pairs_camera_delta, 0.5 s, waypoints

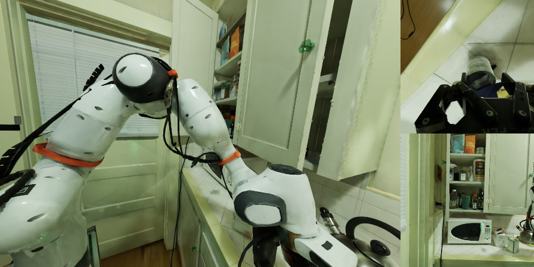R 267 422 286, 18 98 1, 41 -9 91, 68. Camera 496, 7 -99 -13

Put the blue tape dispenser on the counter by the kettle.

position x=+5 y=+15 z=+0 rotation rx=+0.0 ry=-0.1 rz=-0.4 grip=-40
